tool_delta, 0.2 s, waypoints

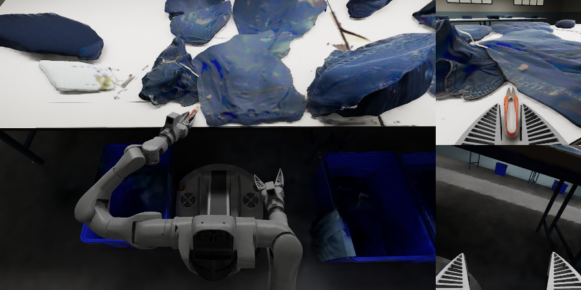R 226 1153 504, 1 41 91, 96 -27 12, 119. L -162 975 753, 38 38 84, 91 0 -42, 29. Camera 990, -2 86 51, 100 3 0

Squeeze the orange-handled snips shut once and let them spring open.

R500500500500500500499 L500500500500500500498
